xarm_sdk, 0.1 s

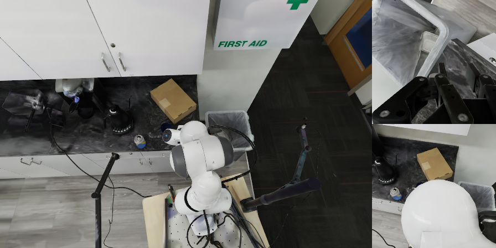R 386 -77 99, 8 -50 -86, -28 82 -50, 32. Camera -60 96 1356, 43 -11 -90, -25 -97 0
arm.set_servo_cartesian([385.7, -77.1, 98.9, -149.9, -4.4, -163.8])
arm.set_gripper_position(314)

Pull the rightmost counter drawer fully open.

arm.set_servo_cartesian([378.8, -31.6, 79.4, -144.8, -6.3, -158.8])
arm.set_gripper_position(307)
